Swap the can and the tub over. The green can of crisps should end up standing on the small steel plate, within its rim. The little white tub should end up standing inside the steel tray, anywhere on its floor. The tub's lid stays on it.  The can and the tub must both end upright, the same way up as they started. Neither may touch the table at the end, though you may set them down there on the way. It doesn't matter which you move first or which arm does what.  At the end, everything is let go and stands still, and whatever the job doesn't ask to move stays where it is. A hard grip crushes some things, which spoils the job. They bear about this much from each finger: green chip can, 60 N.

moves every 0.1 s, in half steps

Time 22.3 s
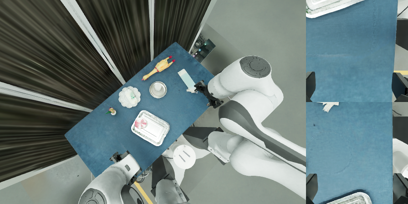C578 R562654287498600498563500422085e639572195 L466658205500600498565498424085e542572116

R479516514500508500500 L479500481500490500500
R459532527500516500500 L459500462500480500500
R443544535499518499500 L447500446500476500500
R445540536499520499500 L452500448500478500500
R449534535501520499500 L458500448500478500500
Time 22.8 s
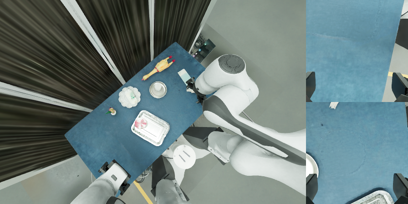C578 R553662293498600498552500415085e629567205 L457658196501600498576498435085e544572118

R450536533501518499500 L458500445500476500500
R448540533500518500500 L476500467499486501500
R449538535500520500500 L494500492
R449536535500520500500 L505500507
R448538533500518497500
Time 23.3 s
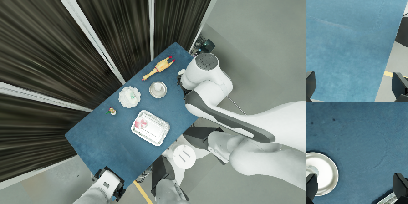C578 R539673302498600499535500406085e614564221 L452658190501600498582498443085e545572119

R448538533500518497500
R449538535501518499500
R449538535500518500500
R451538536500520500500
R449538538500520497500
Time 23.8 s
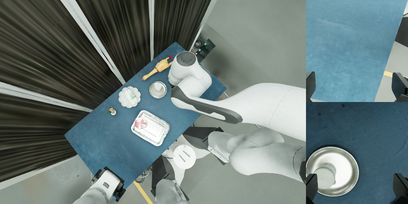C578 R526683311498600499517499401085e602566236 L452658189501600498582498443085e545572119

R449538535501518499500
R449538532501518499500
R449540535501518499500
R452544532500520497500
R453548530499520499500
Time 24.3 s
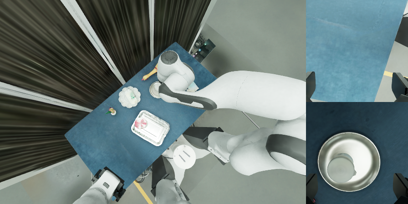C578 R514692318499600499501499400085e591572249 L452658189501600498582498443085e545572119

R475530518500512500500
R482528514501510499500
R485530511501514499500
R479540514501512499500
R488528510500506500500
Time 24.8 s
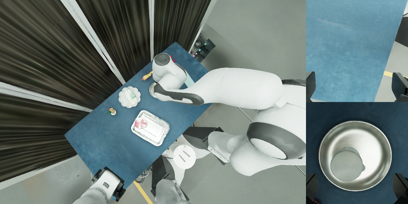C578 R508703322499600499489499401085e584577256 L452658189501600498582498443085e545572119

R496516507500506500500
R499514501500506500500
R497524503501506499500
R496522504501506499500
R496514504
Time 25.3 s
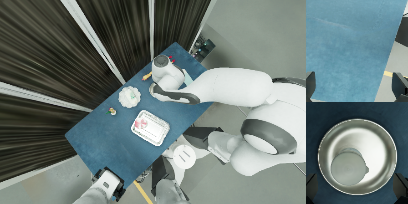C578 R508707322499600500484500401085e582579258 L452658189501600498582498443085e545572119

R497512503500504500500
R499516501
R497518503500504500500
R499510501
R499504501
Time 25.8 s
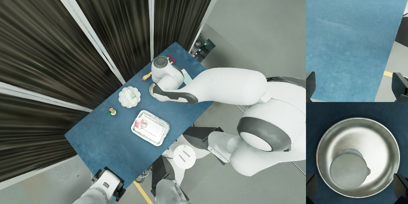C578 R507710323499600499481499402085e581581259 L452658189501600498582498443085e545572119

hold
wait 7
R499508504500514500500
R498516509500528500500
R498522511500532500489
R498520509500532500489
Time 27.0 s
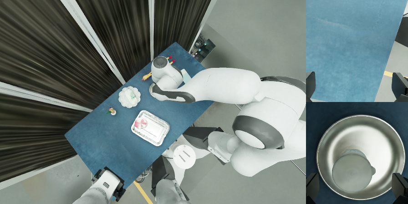C578 R507713324499600499462499408078e578583260 L452658189501600498582498443085e545572119

R499518507500532500492
R497520506500532500500
R499528504500532500500
R499530501500530500500
R500532500500528500500
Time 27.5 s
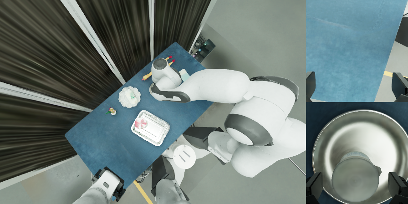C578 R507719325500600499439499421074e575586262 L452658189501600498582498443085e545572119

R497532500500526500500
R499528501501516499500
R499522501503506500500
R500510500501502501460
R503504500500500500460
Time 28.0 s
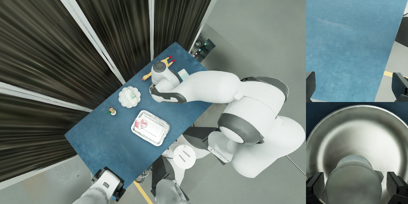C578 R507725325499600500429500429071e572589263 L452658189501600498582498443085e545572119

R503500500500500500460
R500500500500500500460
R500476500500498500460
R500454500500496500460
R509434476499492499460
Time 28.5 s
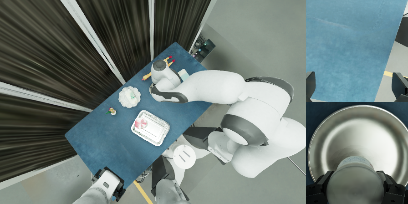C578 R507719325499600500430500428049e574586261 L452658189501600498582498443085e545572119

R518434451499488499460
R522466431500486500490
R521490430501488501490
R522506431500490500490
R522502431500490500490
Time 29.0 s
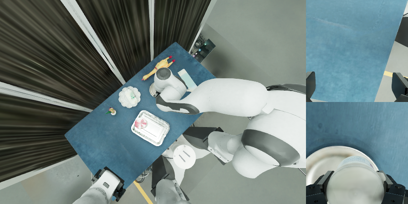C578 R511714310500600500438500422049e580578252 L452658189501600498582498443085e545572119

R520494431500488500490
R518496430501488501490
R514500429501488501490
R513498430501488501490
R508496429500488500490
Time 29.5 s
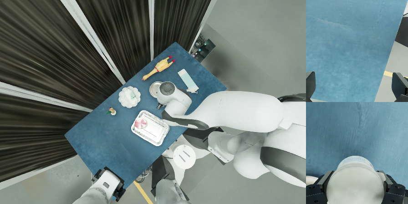C578 R515713290500600500448500415049e586572244 L452658189501600498582498443085e545572119

R504498430500490500490
R500498429500490500490
R497500429501488501490
R494498429501488501490
R488498430500488500490
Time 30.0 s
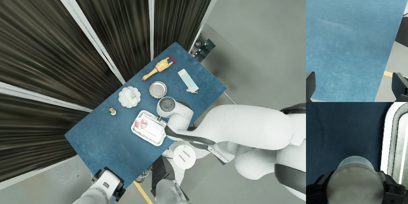C578 R514713272499600500457500410049e588570237 L452658189501600498582498443085e545572119

R484498431500490500490
R480498433500490500490
R483498433500488500490
R482498434500488500490
R488498462501494501490
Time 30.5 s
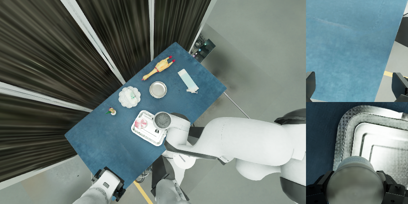C578 R509713254499600499466499406049e587569233 L452658189501600498582498443085e545572119

R492500468503496500490
R490502469501494499490
R488502457500492500490
R490502472
R497510492
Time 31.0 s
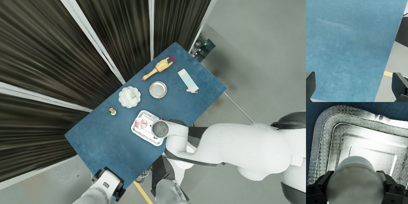C578 R506713247499600500471500404049e587569232 L451658189501600498582498443085e545572119

R498518493500498500490
R497522492
R497516492500496500490
R497510494
R497510494
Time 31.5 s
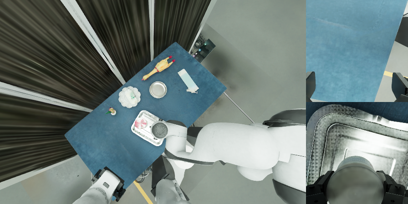C578 R506718245500600499473499404049e583571233 L451658189501600498582498443085e545572119

R495514493
R497514494500498500490
R497506497
hold
hold
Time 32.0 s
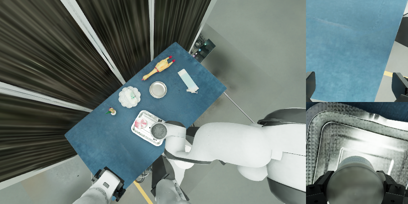C578 R505720244499600499473499404049e581572234 L451658189501600498582498443085e545572119

hold
hold
R501514501
R501532501
R500534500
R497524500
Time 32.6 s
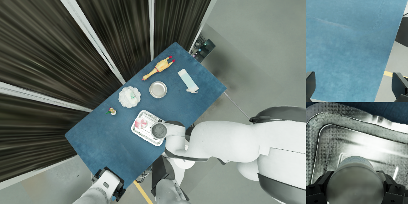C578 R506725244500600499474499403049e577574235 L452658189501600498582498443085e545572119

R496504502
R497502500
R500502500501500501519
R499500499500500500519
R500500500500500500519
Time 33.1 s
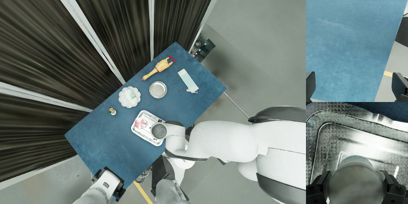C578 R506725244499600500474500403055e577574235 L452658189501600498582498443085e545572119

R500500500500500500513
R500476500
R500452500
R501412499
R503394497
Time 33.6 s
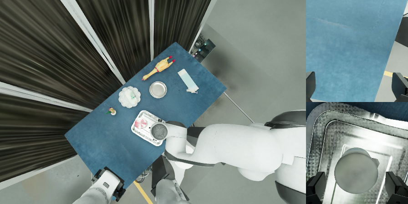C578 R505713245499600500474500403068e586570231 L452658189501600498582498443085e545572119

R504386498499500499509
R504390498499500499509
R497394500499500499515
R490392502499500499508
R471402511499500499506
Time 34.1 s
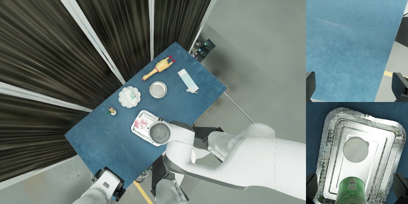C578 R503684245499600500474500403085e604565223 L452658189501600498582498443085e545572119

R451414521
R439448525
R439472525
R446492521
R453494519
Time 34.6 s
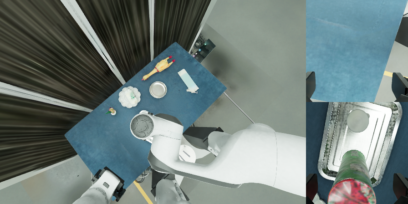C578 R489673250499600499474499403085e598566226 L451658189501600498582498443085e545572119

R462496514
R479498508
R483502506
R482500508
R478500509
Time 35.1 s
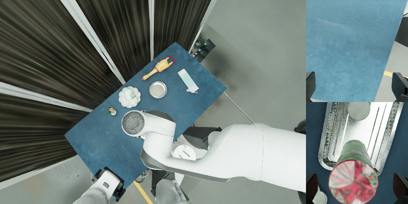C578 R484673252499600499474499403085e593567229 L451658189501600498582498443085e545572119

R482502508
R488502508
R486500506
R486500506
R486502506
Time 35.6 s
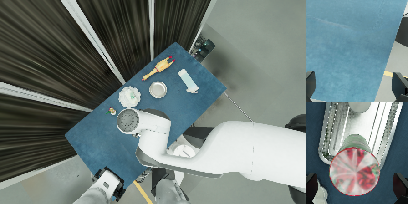C578 R480673254499600499474499403085e589568230 L451658189501600498582498443085e545572119

R493502505
hold
hold
hold
R500526500
R497552500
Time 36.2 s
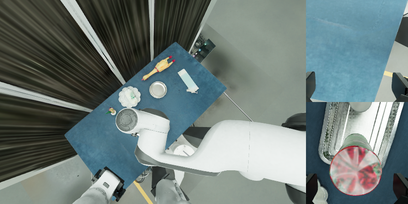C578 R479676255500600499474499403085e588569231 L452658189501600498582498443085e545572119

R496566502
R494558500
R497532500
R500522500
R500512500501500501460
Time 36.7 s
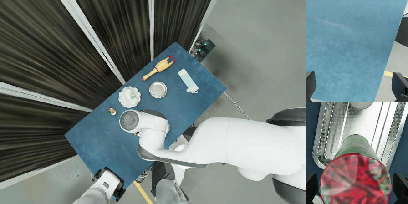C578 R479686255500600499474499403083e583571234 L452658189501600498582498443085e545572119

R500508500501500501460
R499502499500500500460
R499500499500500500460
R499480501500500500460
R499456501500500500460
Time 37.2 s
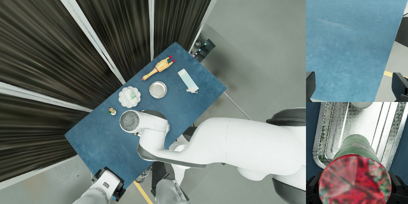C578 R478685255499600500474500403066e584571233 L452658189501600498582498443085e545572119

R509438519500500500460
R519436539
R527468560
R527492563
R525506558
